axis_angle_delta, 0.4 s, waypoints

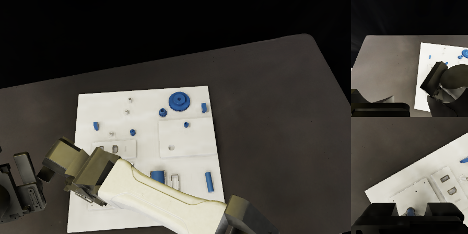R 339 121 43, 24 26 -93, 77 -64 2, 13. L 336 251 209, 71 0 -70, -1 -100 -1, 74. Camera 146 -1 754, 44 -11 -89, -25 -97 -1

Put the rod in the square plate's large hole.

right position: -0.2 -0.3 -0.1; rotation: 0.74 -0.68 0.00 5.1; gripper: 0.0
left position: 0.0 0.0 0.0; rotation: -0.06 0.99 0.11 0.1
